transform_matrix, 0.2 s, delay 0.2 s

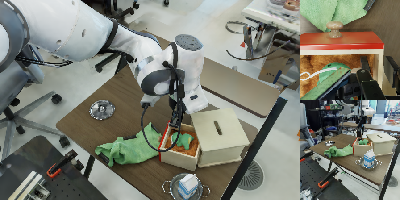R 653 -49 85, 0 1 -100, 91 41 0, 26. Camera 224 -341 805, 47 46 -76, 70 -72 0
matrix: -0.412 0.911 -0.003 0.653 0.911 0.412 0.012 -0.049 0.013 0.002 -1.000 0.085; gripper: 0.026

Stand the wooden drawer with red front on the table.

matrix: -0.417 0.909 0.001 0.659 0.909 0.417 0.001 -0.052 0.000 0.001 -1.000 0.082
